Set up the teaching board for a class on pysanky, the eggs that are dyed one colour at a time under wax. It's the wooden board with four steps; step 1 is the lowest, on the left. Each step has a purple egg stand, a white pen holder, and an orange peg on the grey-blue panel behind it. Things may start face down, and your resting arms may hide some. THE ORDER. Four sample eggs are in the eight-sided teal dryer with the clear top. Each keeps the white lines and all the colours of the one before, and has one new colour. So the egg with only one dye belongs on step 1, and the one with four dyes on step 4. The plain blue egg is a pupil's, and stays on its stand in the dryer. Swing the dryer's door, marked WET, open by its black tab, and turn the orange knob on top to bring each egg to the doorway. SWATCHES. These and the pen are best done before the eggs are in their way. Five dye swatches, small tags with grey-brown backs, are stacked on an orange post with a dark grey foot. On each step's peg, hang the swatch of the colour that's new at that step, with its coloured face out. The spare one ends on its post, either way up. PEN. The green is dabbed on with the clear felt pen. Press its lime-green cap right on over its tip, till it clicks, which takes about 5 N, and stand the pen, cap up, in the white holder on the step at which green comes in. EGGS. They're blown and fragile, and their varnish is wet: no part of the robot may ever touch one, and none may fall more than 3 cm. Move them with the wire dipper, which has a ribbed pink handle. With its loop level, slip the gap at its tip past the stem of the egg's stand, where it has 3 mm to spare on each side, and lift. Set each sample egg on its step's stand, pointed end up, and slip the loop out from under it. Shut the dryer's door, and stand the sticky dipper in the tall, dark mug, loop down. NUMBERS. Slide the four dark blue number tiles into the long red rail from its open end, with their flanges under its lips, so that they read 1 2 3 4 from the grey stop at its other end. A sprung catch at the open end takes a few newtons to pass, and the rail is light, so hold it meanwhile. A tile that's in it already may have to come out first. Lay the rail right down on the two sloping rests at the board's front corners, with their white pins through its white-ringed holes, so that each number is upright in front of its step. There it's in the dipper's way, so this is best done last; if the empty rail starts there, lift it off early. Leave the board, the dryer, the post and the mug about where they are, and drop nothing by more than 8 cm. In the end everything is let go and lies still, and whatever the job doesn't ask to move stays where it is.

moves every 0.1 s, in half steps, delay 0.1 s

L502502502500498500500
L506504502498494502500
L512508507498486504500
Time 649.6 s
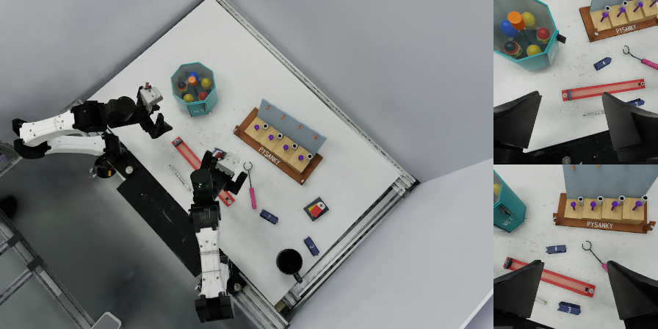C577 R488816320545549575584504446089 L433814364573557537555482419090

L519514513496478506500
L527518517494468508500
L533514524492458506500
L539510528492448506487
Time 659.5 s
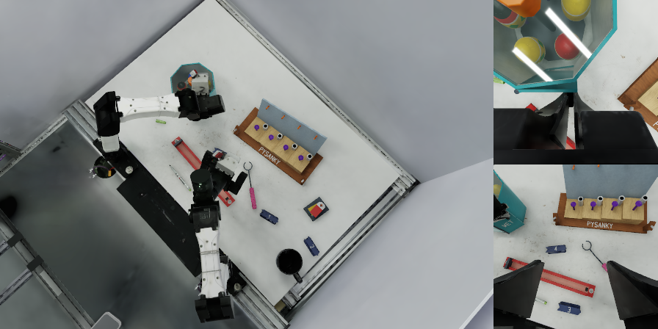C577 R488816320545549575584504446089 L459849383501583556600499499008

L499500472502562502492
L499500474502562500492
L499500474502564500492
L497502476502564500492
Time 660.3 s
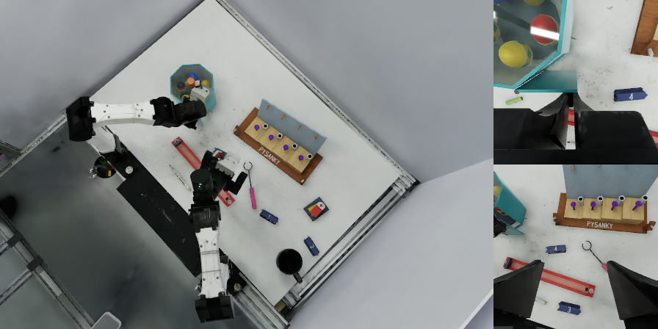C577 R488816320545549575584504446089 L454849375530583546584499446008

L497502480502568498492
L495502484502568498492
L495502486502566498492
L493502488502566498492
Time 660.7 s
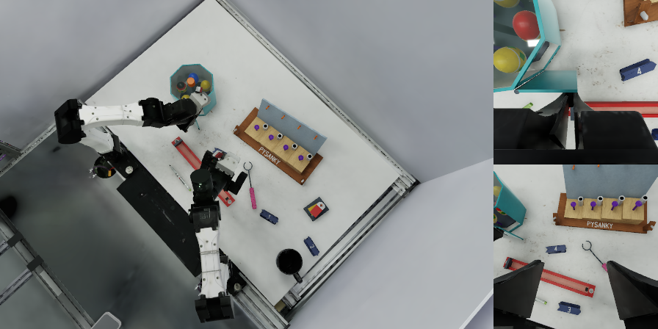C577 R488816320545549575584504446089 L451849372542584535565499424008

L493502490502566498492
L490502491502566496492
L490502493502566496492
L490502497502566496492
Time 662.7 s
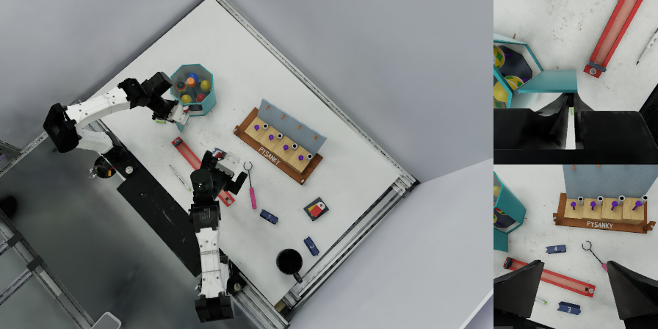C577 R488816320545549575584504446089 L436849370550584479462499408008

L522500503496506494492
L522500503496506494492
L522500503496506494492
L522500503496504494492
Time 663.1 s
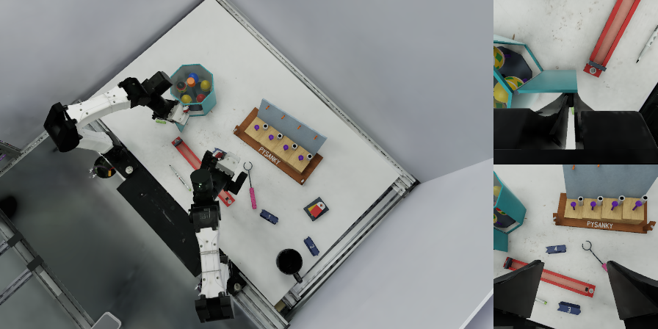C577 R488816320545549575584504446089 L436849371549584477460499408008

L520500503498502494492
L516500503498502494492
L516500503498500494492
L516500503498500494492
L516500503498500494492
L516500503498500494492
R506502498498500502500 L514500503
R514506495496500504500 L512500503
R533514488490502507500 L510500503
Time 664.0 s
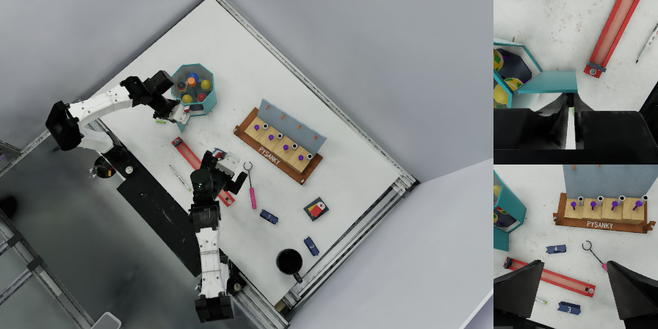C577 R488816320545549575584505446089 L437849371549584476459498409008

R549522480486502509500 L508500500498500496492
R563530473479502513500 L506502500
R568532471475500517500 L504502500500500498492
R555528475477496515500
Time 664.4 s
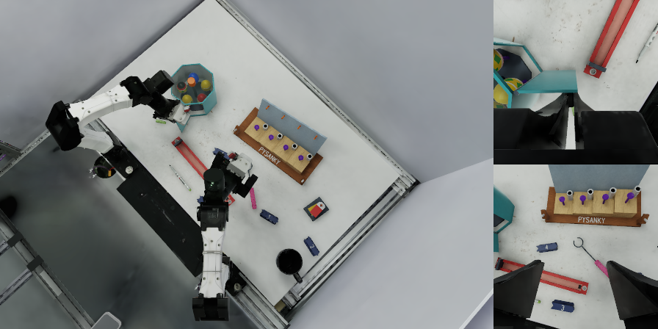C577 R497820317546556569581505442089 L437849371549584476459498409008

R553526477477494517492 L502502500
R553518479479492517492
R565514477479494519494 L500502500
R547506486483492513500
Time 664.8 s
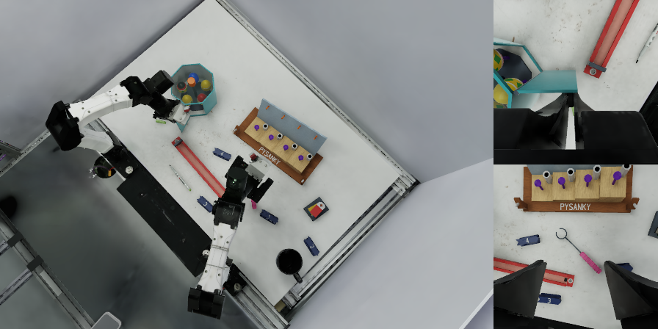C577 R508827311542569558578505438082 L437849371549584476459498409008

R545510484483492513488 L500502500498500500518
R547510482483490515488 L500502500498500500518
R563512479481494517492 L500502500498500500517
R555508483485496513500
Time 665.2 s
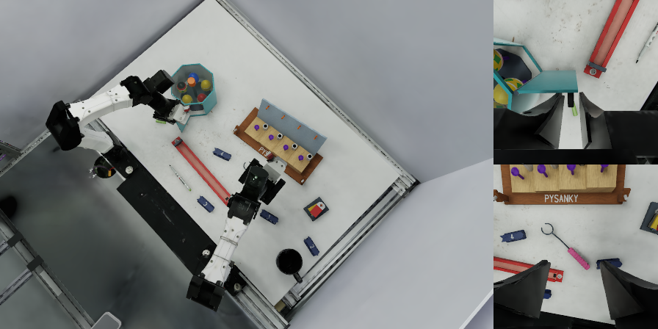C577 R517831308537578550577504437070 L437849371549584476459497409024

R549510482483494513489
R549512480481492515489
R567512477479494517492
R557510479483496513500
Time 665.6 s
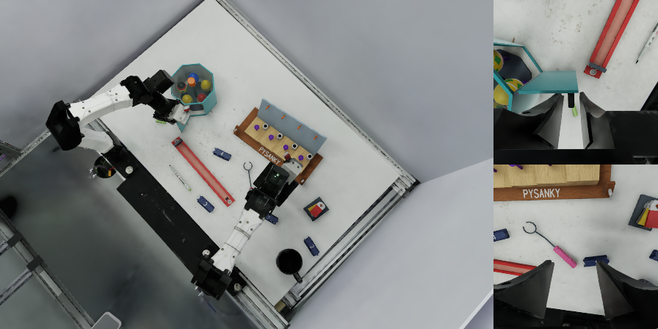C577 R527835304531586541576503435060 L437849371549584475459497409025

R551514475483496515489
R549512475483494515489
R567512473481496517493
R555512477483496515500
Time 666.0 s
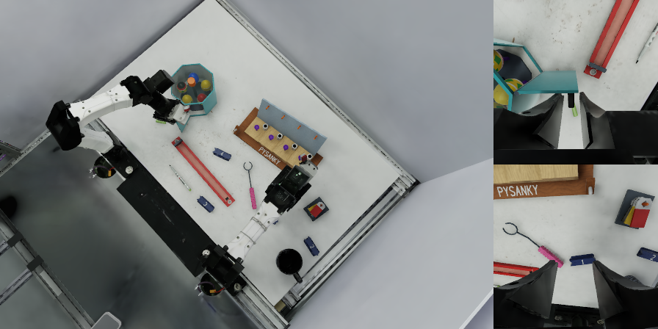C577 R537838300525592531574502433049 L437849371549584475459497409025

R551516473481496517494
R550516471479496517493
R566514469479498519495
R552514471483498515500
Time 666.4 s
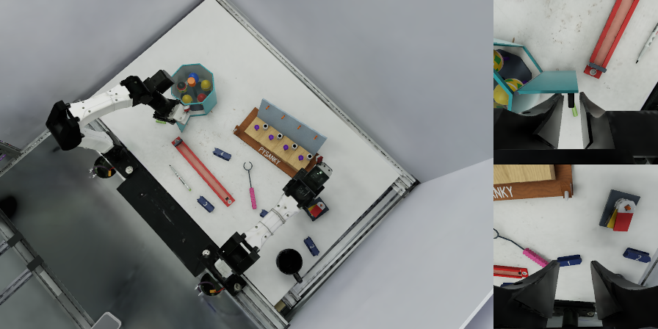C577 R547842297519596521573501432043 L437849371549584475459497409025

R546520464481500519500 L498498500
R542522462479498519500 L496494500
R554518467477498517500 L494492502
R552528463477500517500 L490486503
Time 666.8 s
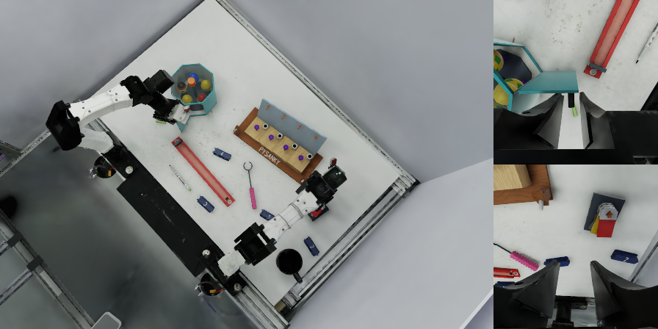C577 R557847295512598513572501430043 L437849371549584475459497409025

R538526462479500517500 L488482503
R522518463481498515500 L486482501
R518508469485498511500 L486482497
R511504473488498509500 L486482495
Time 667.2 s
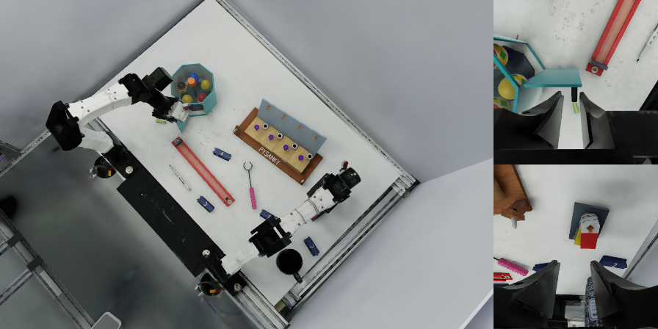C577 R565853292505600505571500429043 L436847372549584476460497408025

R509504476490498507500 L486480495
R507506478490498505500 L486480497
R507506480492500506500 L486480497
R507504482492500506500 L486480495
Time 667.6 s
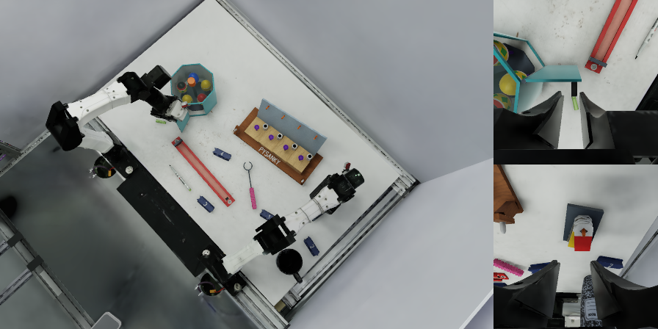C577 R567855290503600502571499430043 L435846373549584476460497408025

R505502484494500504500 L486480495
R501504484496500504500 L486478495
R499500484 L488480495
R497500484 L492482494
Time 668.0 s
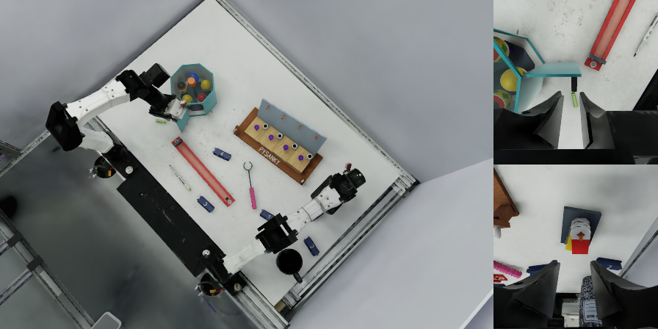C577 R568856290502600500571499429043 L434844373548584475460496408025

R497500486 L492486492
R497500486 L494486492
R497500488 L494488494
R497500488 L494486494
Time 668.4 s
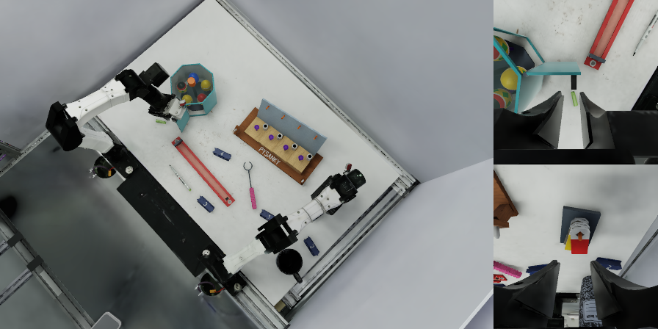C577 R568856290502600500571499429043 L433844373548584475460496409025

R497498488 L496488494
R495498490 L498492496
R494498492
R494500496
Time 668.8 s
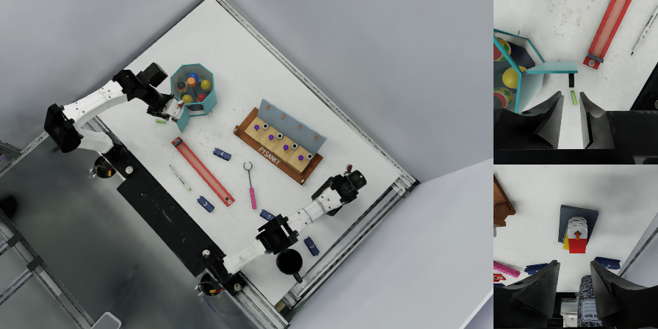C577 R568856289502600500571499429043 L433842373549584475459497409025

R496500498
hold
hold
hold
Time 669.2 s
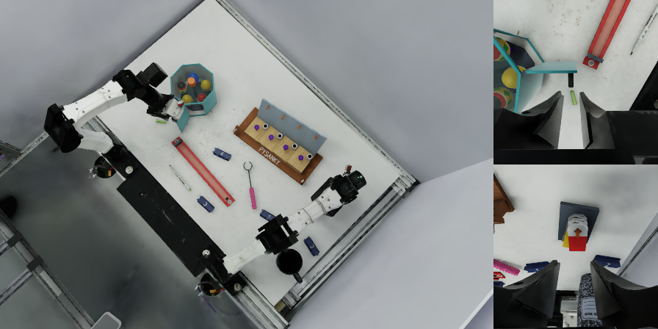C577 R568856288501600499571499430043 L433842373549584475459497409025

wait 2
R500502500
R500504500
R502512500
R502516498
R504526498500498496500
R508532498
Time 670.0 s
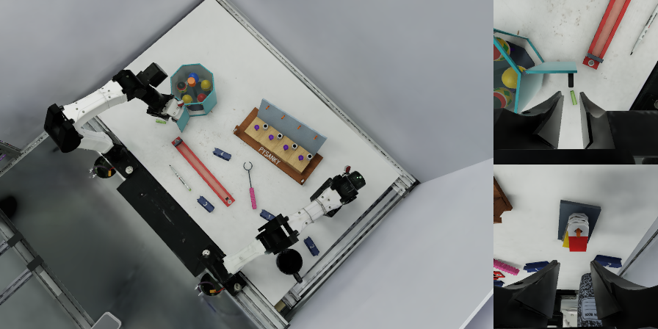C577 R567858287499600498571499430043 L433842373549584475459497409025

R510520501502498494500
R516510505507500490500
R518508507507500490500
R514510505507500490500
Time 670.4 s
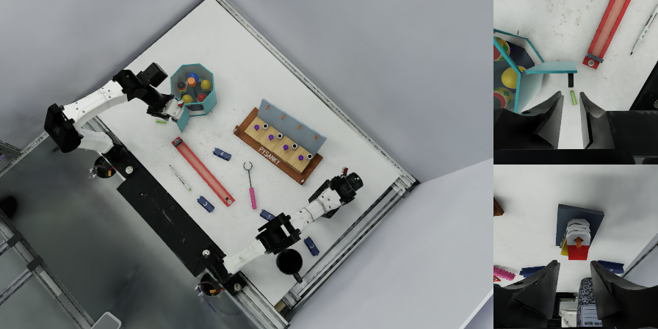C577 R566863287498600496572499430043 L433842373549584475459497409025

R514502505507500490500
R514502505507500490500
R516498505507500490500
R516496505507500490500
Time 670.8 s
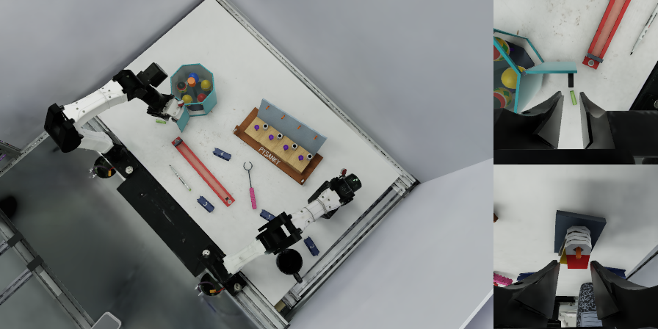C577 R566867286498600496572499430043 L433842373549584475459497409025

R514494505507500490500
R512494505504500492500
R512492505504500492500
R512488505504500492500
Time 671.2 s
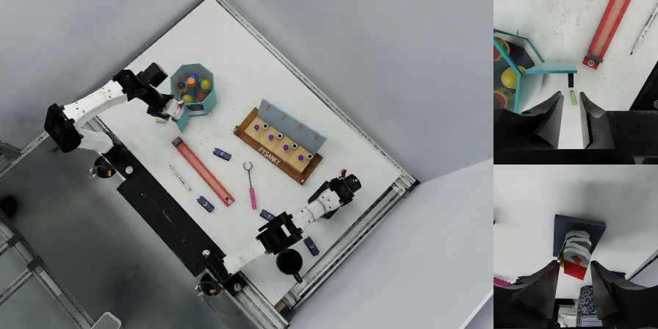C577 R566869286498600497572499430043 L433842373549584475459497409025

R512488505504500492500
R512488505504500492500
R512488505504500492500
R512488505504500492500
R508488502504500494500
R508488502504500494500
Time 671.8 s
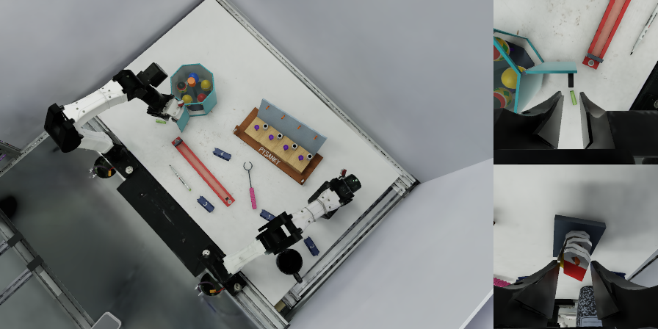C577 R566869286499600497572499431043 L433842373549584475459497409025

R508488502504502494500
R506490502
R500494500
R496498500
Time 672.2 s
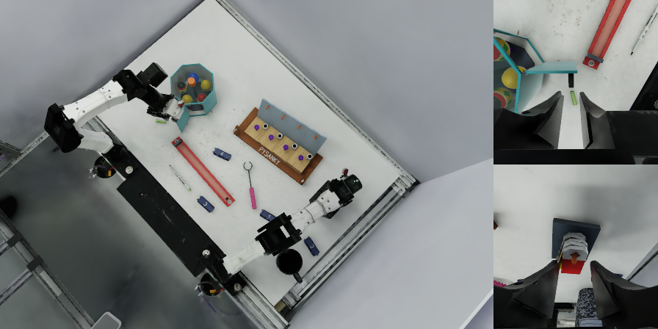C577 R569867287503600500572498430043 L433842373549584475459497409025

R492500500
R494500500
R494500500
R494500500
R494500500
R494500500
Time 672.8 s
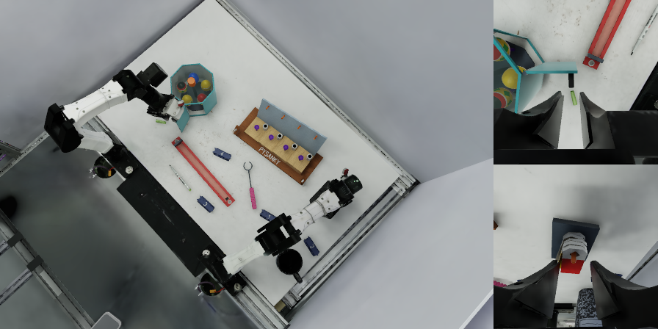C577 R569867287503600500572498430043 L433842373549584475459497409025

R496500500
hold
hold
hold
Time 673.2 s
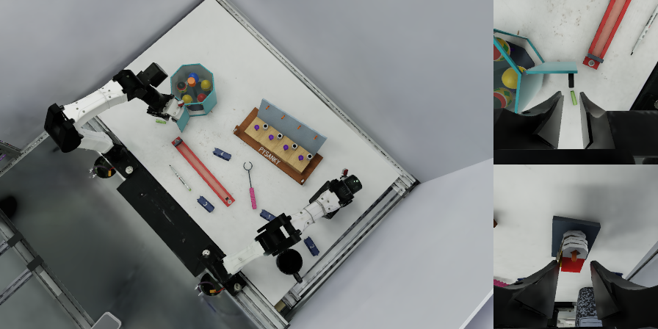C577 R568867287502600499572498430043 L433842373549584475459497409025

hold
R500500502500500500460
R500500502500500500460
R500500502500500500472
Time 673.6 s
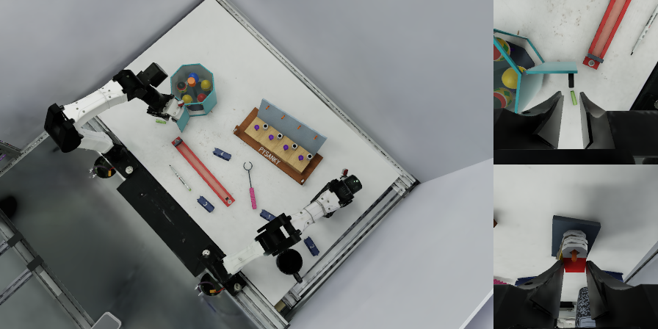C577 R568867287502600499572498430029 L433842373549584475459497409025

R502500502500500500472
R502500502500500500472
hold
R502498500
R504494502
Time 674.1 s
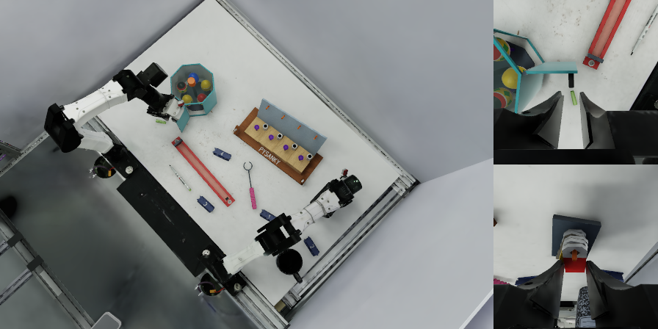C577 R568867286501600499572498430029 L433842373549584475459497409025

R504490502
R502482502
R500480500
R500476500
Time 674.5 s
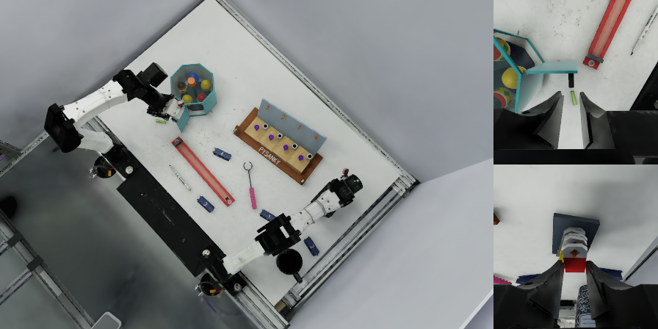C577 R568865287502600499571498430029 L433842373549584475459497409025

R500472500
R498474500
R496478498
R494484498
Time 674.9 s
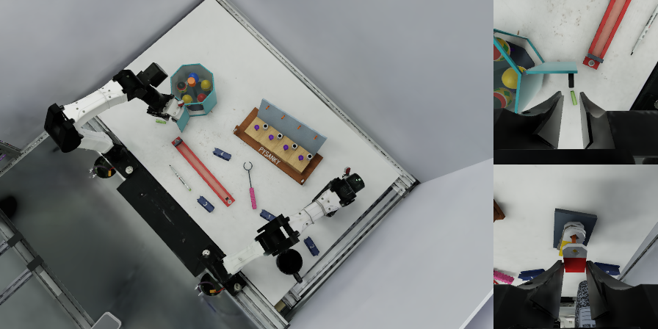C577 R569861287503600499571498430029 L433842373549584475459497409025

R496486498
R498490498
R500496498
hold
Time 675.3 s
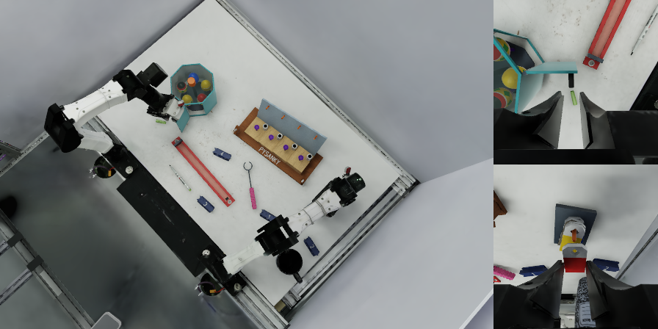C577 R568859287502600499571498430029 L433842373549584475459497409025

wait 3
R498498508502500498490
R495496516504498496490
R486488533511498491490
R479480549515496487490
R468468572521496479490
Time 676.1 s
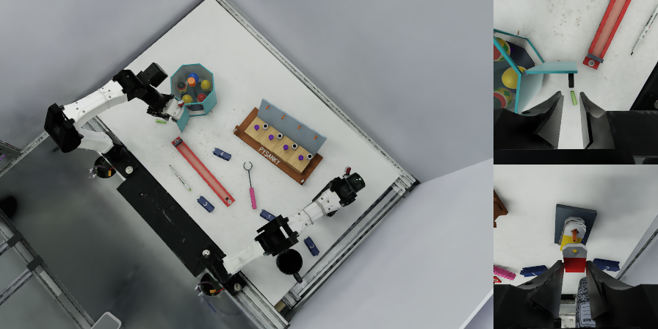C577 R568859287503600500571498430029 L433842373549584475459497409025

R465456590529494475490
R472460585529496477490
R476462587531496476490
R478468587531498476490
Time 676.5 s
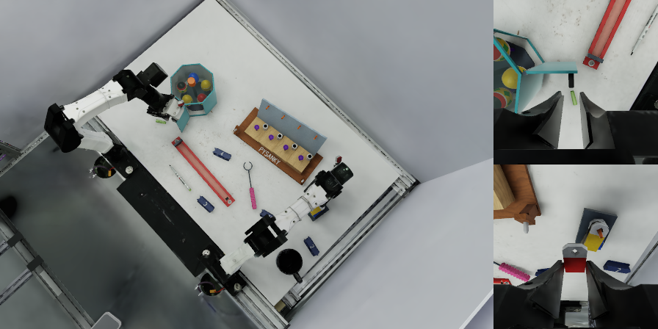C577 R562853297512599509573497432029 L433842373549584475459497409025

R471472593531498476490
R478476577527498481490
R480470581529498479490
R482468581529498477490
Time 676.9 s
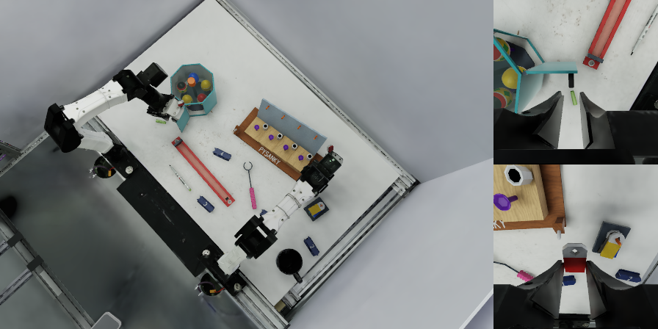C577 R557849308521596520574497433029 L433842373549584475459497409025

R473464589531498476490
R478468577527496479490
R480464579529496477490
R484462577529498475490
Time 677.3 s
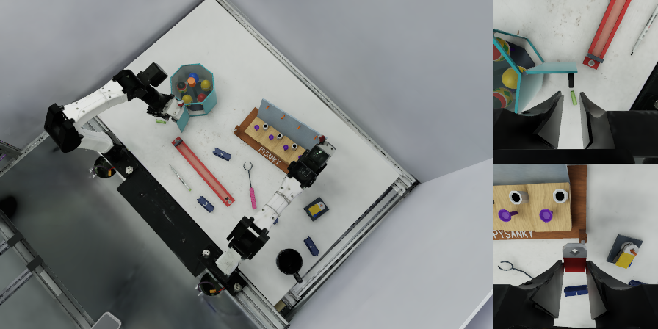C577 R552845318528591531576499435029 L433842373549584475459497409025

R479462587531500474490
R482466573527500475490
R482462579529498475490
R488458579531500474490
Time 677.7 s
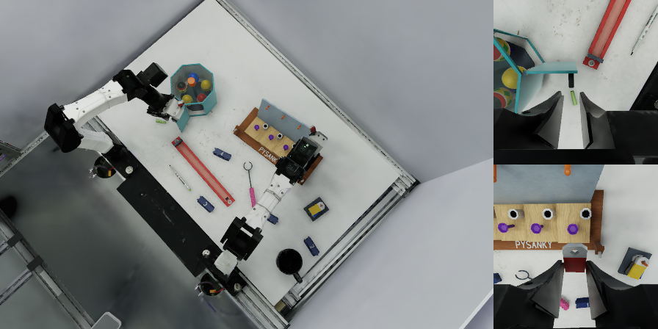C577 R548842328534585541577499437029 L433842373549584475459497409025

R490456584532502472490
R485458589533500472490
R488462585531500474490
R496466574529502475490
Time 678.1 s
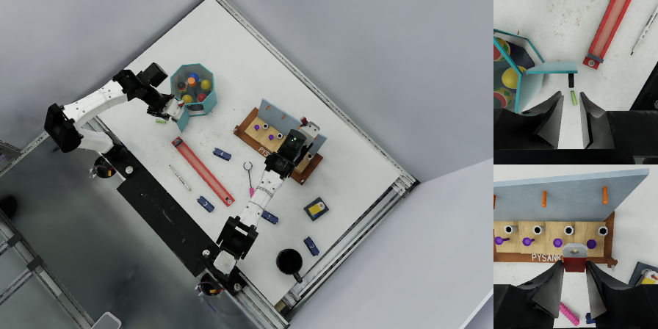C577 R544839339541577550578499438029 L433842373549584475459497409025

R505470552523502479490
R510480547521502483490
R510488543519502485490
R508494542517502487490
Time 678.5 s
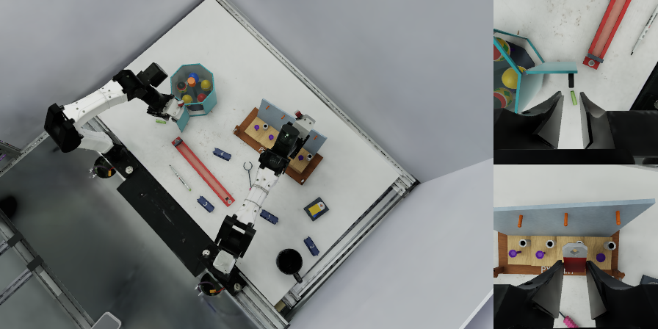C577 R544835346546569556578498438029 L433842373549584475459497409025

R504498540515502489490
R506508536511500491490
R510516535508502492490
R512522533508502492490
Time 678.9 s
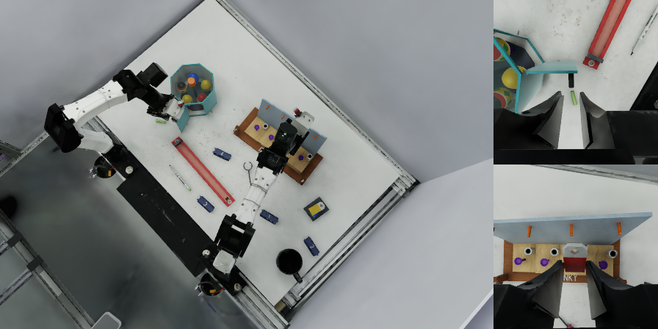C577 R544833349548565559578499438029 L433842373549584475459497409025

R512526531506502494490
R512526531506500494490
R509522526504500494490
R507520524504500494490
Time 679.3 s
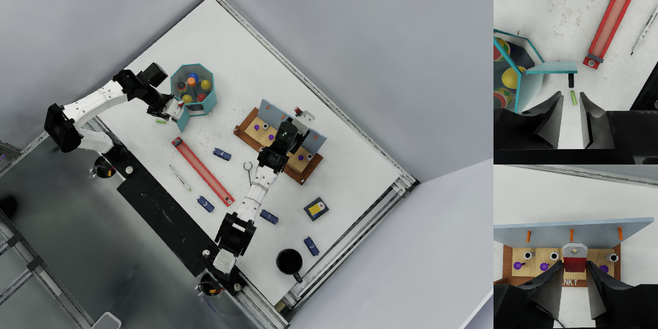C577 R545834351549564560578499438029 L433842373549584475459497409025

R507516520504500494490
R507514520504500494490
R505514520504500494490
R505516520504500494490
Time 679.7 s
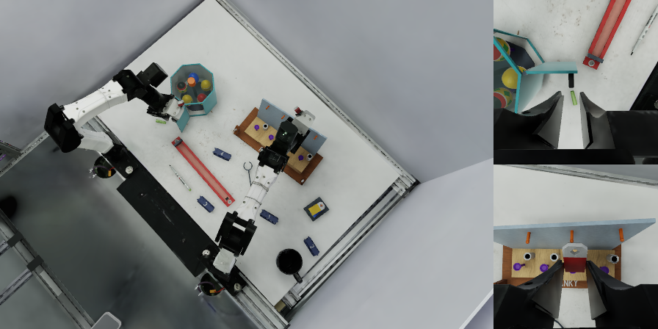C577 R545835351549564560578499438029 L433842373549584475459497409025

R505516518
R501514512
R502508506
hold
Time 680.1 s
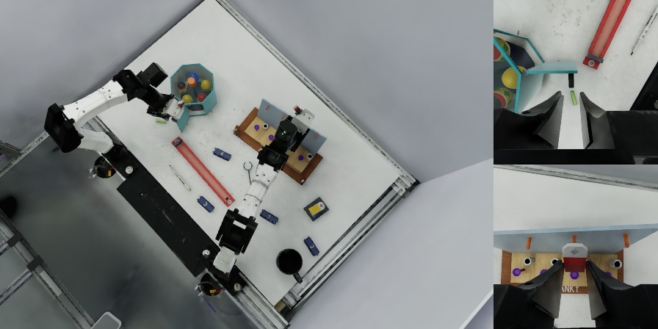C577 R546837353550562561578498437029 L433842373549584475459497409025

hold
hold
hold
hold
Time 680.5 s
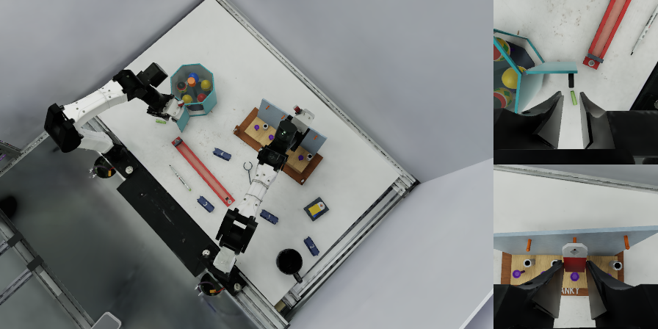C577 R546837354551561561578498437029 L433842373549584475459497409025

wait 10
R498506498
R500512498498500502490
R500516500
R500516502496500502490
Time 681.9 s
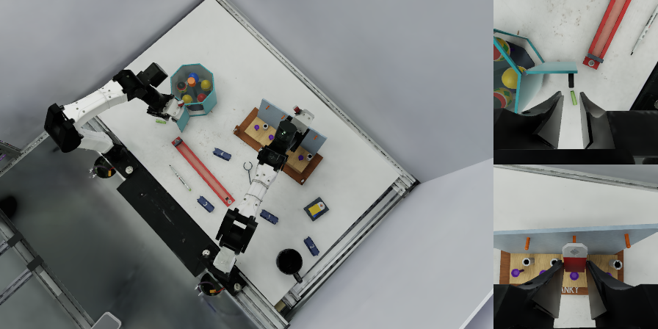C577 R546837353550562561578498437029 L433842373549584475459497409025

R502522502
R502526502496500504490
R502528502494500504490
R502530504494500504490
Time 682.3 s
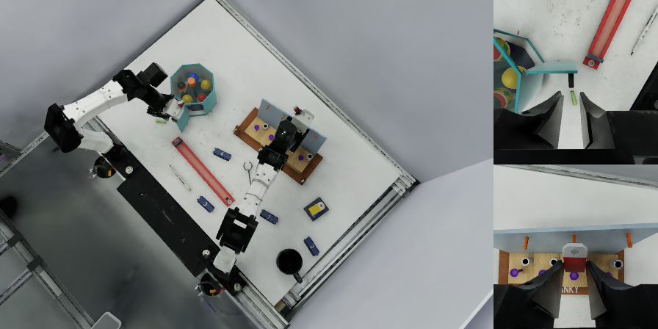C577 R546839353550563560578498437029 L433842373549584475459497409025

R502528504496500504490
R502524504
R502518504
R502518504
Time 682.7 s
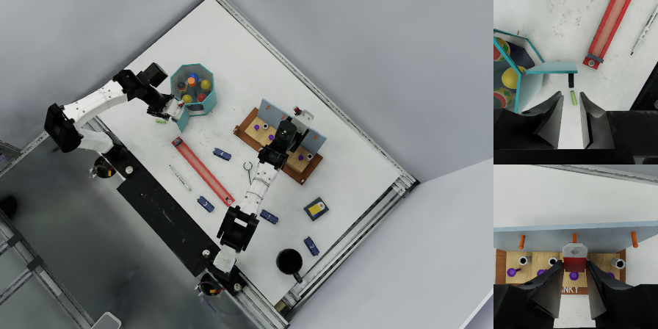C577 R546841353549564559578497438029 L433842373549584475459497409025

R502518504
R502518504
R502518504
R502518502
R502516500
R498512496
R498512496
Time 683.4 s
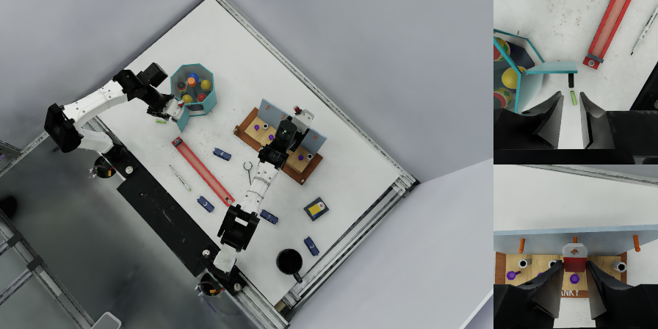C577 R546842354550563559578497437029 L433842373549584475459497409025

R498512496496500504490
R498512496496500504490
R498512496
R498510494
R496510494
R496510494
R496510496
R498510494
R498510496
R498510496498500500490
R498508498502500498490
R500508500506500494490
R502508502512500491490
R502506500517500487490
